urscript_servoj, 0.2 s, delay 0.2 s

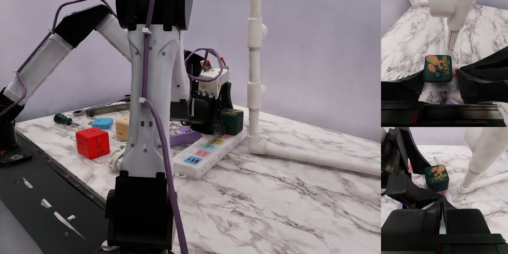R joints 41 113 51 41 37 13, 421 -64 64, 95 2 -30, 3 -100 0, 0. L joints -26 134 88 20 46 18, 475 -47 56, 25 -92 -32, -96 -27 2, 80. Camera -208 -612 369, 65 68 -34, 73 -69 0
servoj([0.7116, 1.9743, 0.8884, 0.7152, 0.6540, 0.2248]) # right
rq_move(255) # right
servoj([-0.4560, 2.3419, 1.5371, 0.3551, 0.7974, 0.3096]) # left
rq_move(21) # left

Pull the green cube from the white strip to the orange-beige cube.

servoj([0.7124, 1.9897, 0.8934, 0.7090, 0.6616, 0.2295]) # right
servoj([-0.4576, 2.3446, 1.5670, 0.3327, 0.7673, 0.3049]) # left
rq_move(204) # left
